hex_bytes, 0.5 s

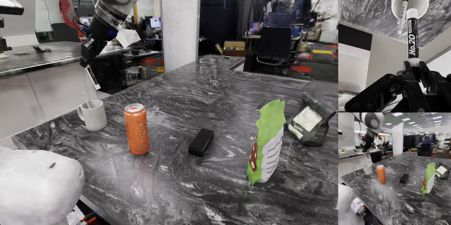R -292 142 659, -60 79 9, -14 0 -99, 17. Camera 397, -1 47 88, 100 3 0

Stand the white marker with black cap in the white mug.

9D37A49FD8045CF7F4FFF
